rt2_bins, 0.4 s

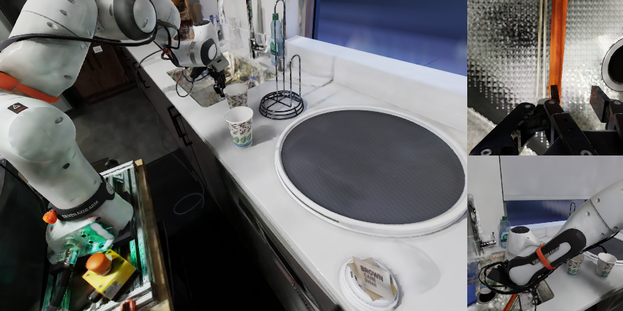R 559 535 137, 12 15 -98, 57 80 19, 36. Camera 264 -495 676, 19 71 -67, 90 -40 -16

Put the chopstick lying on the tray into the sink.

0 125 126 198 129 127 128 0
